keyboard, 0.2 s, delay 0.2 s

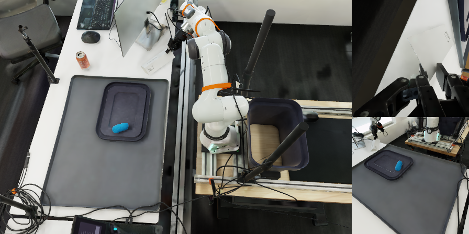R -50 1432 1207, -65 54 -53, -43 -84 -33, 20. Camera 1478, 0 89 45, 100 0 0

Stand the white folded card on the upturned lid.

> d3 r27 w1 k1 e1 j2 x20
